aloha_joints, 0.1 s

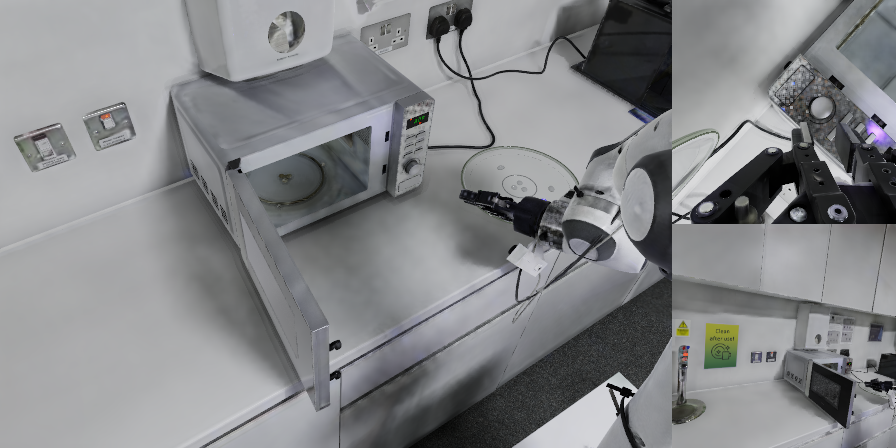R joints 4 6 -40 -146 118 116 -101, 543 -183 90, 93 28 -24, -2 67 74, 25. Camera -6 468 869, 58 -35 -73, -52 -86 0
[0.073, 0.110, -0.697, -2.546, 2.052, 2.026, -1.759, 0.28]

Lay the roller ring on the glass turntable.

[0.133, 0.059, -0.649, -2.558, 2.098, 2.138, -1.842, 0.28]
